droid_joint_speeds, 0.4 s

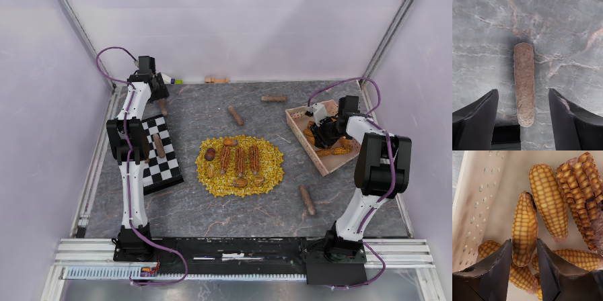R joints -8 109 69 -28 -24 -48, 403 -315 41, 40 36 -84, 70 -71 3, 27. L joints 1 149 137 -42 -7 -17, 615 331 61, 58 14 -80, 34 -94 8, 51. Camera -153 0 959, 49 4 -87, 1 -100 -4

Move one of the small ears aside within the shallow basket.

[-0.02, 0.02, 0.03, -0.03, -0.02, -0.01, 0.86, 0.00, 0.00, 0.00, 0.00, 0.00, 0.00, 0.39]
